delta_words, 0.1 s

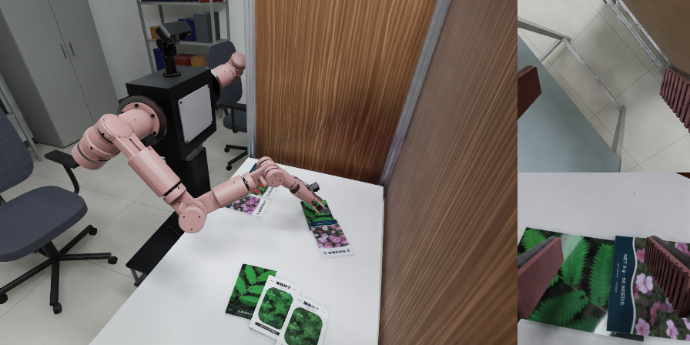R 250 695 788, 70 69 19, 26 1 -97, 62. L 225 450 1386, 28 95 -13, -87 19 -46, 81. Camera 775, 0 56 83, 100 0 0

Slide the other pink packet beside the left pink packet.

R right 5 up 16 near 36 cw 14 tipright 1 close 1 L right 0
